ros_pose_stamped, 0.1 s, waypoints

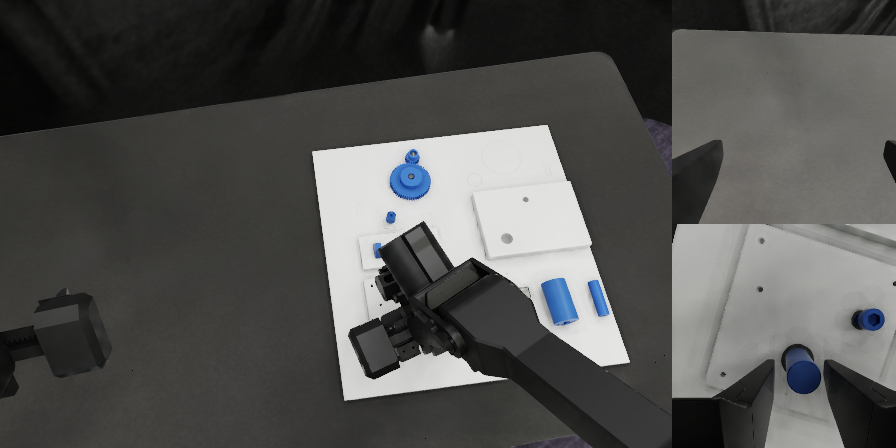R 313 -141 47, 26 5 -97, 20 -98 1, 27. L 354 253 273, 74 2 -67, 1 -100 -2, 86. Camera 152 -6 757, 41 -8 -91, -22 -98 -1
right_pose: {position: {x: 0.3129, y: -0.1413, z: 0.0467}, orientation: {x: -0.986, y: -0.102, z: -0.131, w: 0.010}}
right_gripper: {position: 0.0272}
left_pose: {position: {x: 0.3538, y: 0.2527, z: 0.2733}, orientation: {x: -0.914, y: -0.001, z: -0.406, w: 0.010}}
left_gripper: {position: 0.0860}

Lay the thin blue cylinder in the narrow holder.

right_pose: {position: {x: 0.3140, y: -0.1405, z: 0.0618}, orientation: {x: -0.986, y: -0.103, z: -0.132, w: 0.011}}
right_gripper: {position: 0.0269}
left_pose: {position: {x: 0.3538, y: 0.2527, z: 0.2739}, orientation: {x: -0.913, y: -0.001, z: -0.407, w: 0.010}}
